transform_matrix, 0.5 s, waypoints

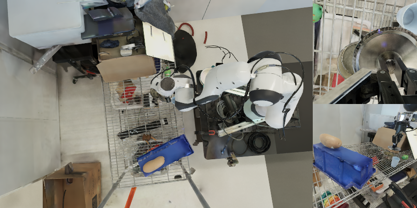R 569 -116 127, 0 0 -100, -26 97 0, 17. Camera 633 78 1524, 0 -9 -100, -100 4 0
matrix: -0.967 -0.257 -0.005 0.569 -0.257 0.967 0.000 -0.116 0.004 0.001 -1.000 0.127; gripper: 0.017

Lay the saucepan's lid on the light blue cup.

matrix: -0.966 -0.257 -0.004 0.532 -0.257 0.966 -0.003 -0.096 0.004 -0.002 -1.000 0.121; gripper: 0.000
